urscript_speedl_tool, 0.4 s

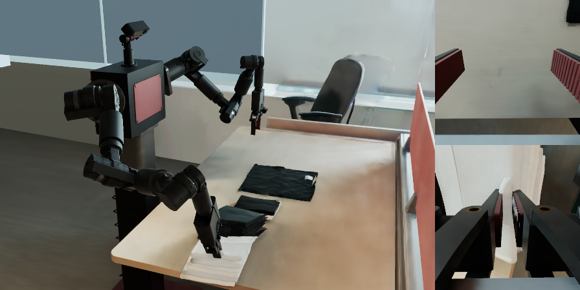R 1 764 1160, 16 89 43, -17 46 -87, 9. L 193 737 2206, -4 100 -1, -33 -2 -95, 86. Camera 868, 0 34 94, 100 0 0

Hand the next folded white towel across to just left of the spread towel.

speedl(in_tool([0.004, -0.019, -0.041, 0.00, 0.00, 0.00]), a=5) # right
rq_move(255) # right
speedl(in_tool([0.000, 0.000, 0.000, 0.00, 0.00, 0.00]), a=5) # left
rq_move(0) # left
